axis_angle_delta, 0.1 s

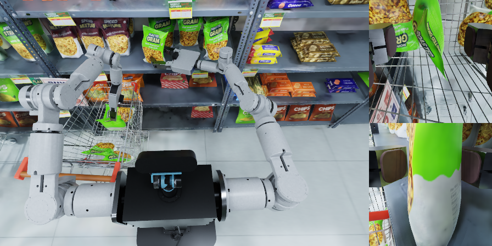R 851 106 63, 43 89 -13, 90 -43 0, 34. L 586 361 -154, 2 27 -96, -99 12 1, 96. Camera -146 -30 928, 51 -3 -86, -4 -100 1

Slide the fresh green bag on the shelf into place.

right position: -0.8 -1.5 0.2; rotation: 0.08 0.07 0.99 1.5; gripper: 3.4
left position: 0.0 0.0 0.0; gripper: 9.6
